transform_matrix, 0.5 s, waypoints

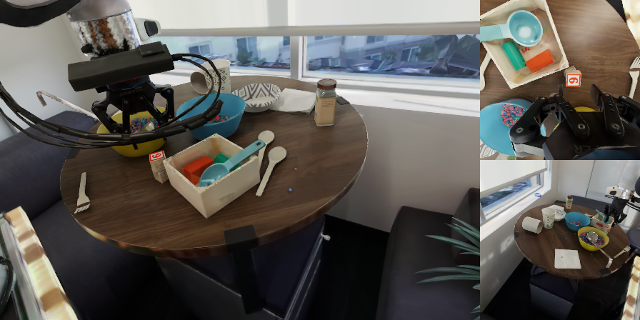R 388 -125 95, 1 -1 -100, -91 41 -1, 52. Camera 227 -583 354, 51 62 -60, 71 -70 -11
matrix: -0.411 -0.912 0.008 0.388 -0.912 0.411 -0.007 -0.125 0.003 -0.010 -1.000 0.095; gripper: 0.052

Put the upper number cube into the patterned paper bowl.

matrix: -0.416 -0.909 0.003 0.389 -0.909 0.416 -0.004 -0.128 0.003 -0.004 -1.000 0.048
